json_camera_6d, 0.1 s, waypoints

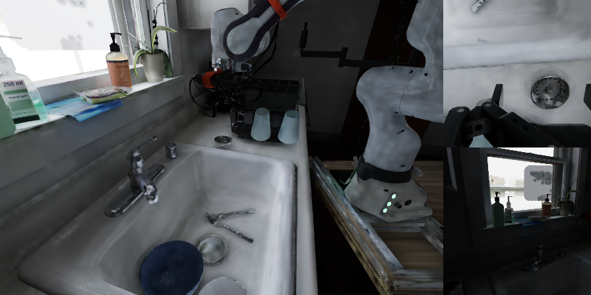R 15 -109 790, 2 86 51, -92 -17 34, 88. Camera 433, 0 -88 -47
{"arm": {"position": [0.015, -0.109, 0.790], "rotation": [-0.380, 0.476, -0.793, -0.925, -0.175, 0.339], "gripper": 0.088}}

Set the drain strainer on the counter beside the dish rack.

{"arm": {"position": [0.018, -0.110, 0.788], "rotation": [-0.384, 0.465, -0.798, -0.923, -0.179, 0.340], "gripper": 0.088}}
